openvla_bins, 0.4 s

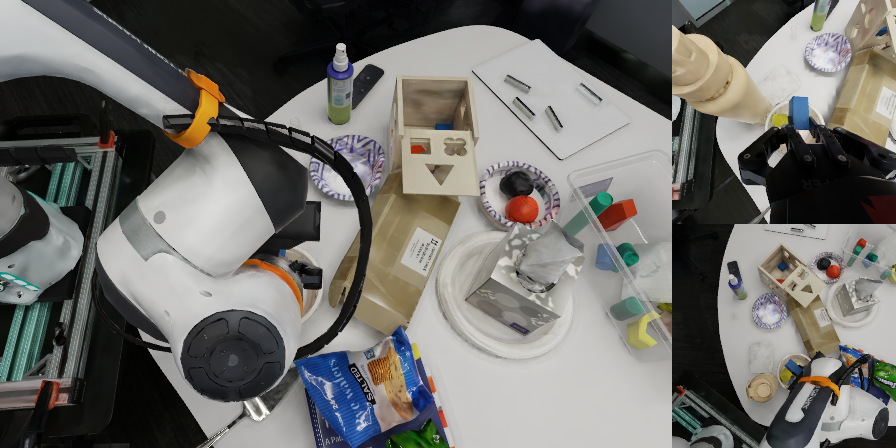R -91 59 630, -7 -9 99, 100 5 7, 31. Camera 739, 0 -45 -89

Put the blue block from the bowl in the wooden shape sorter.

128 128 128 128 128 128 34
